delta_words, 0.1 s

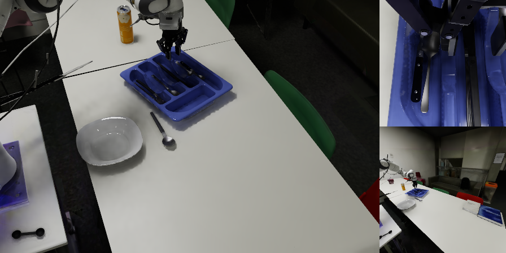R -61 1007 1350, 2 100 3, -75 3 -66, 41. Camera 1111, 0 72 69, 100 0 0

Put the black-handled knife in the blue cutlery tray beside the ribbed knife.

R left 21 up 34 near 17 tipnear 2 cw 1 tipleft 1 open 41
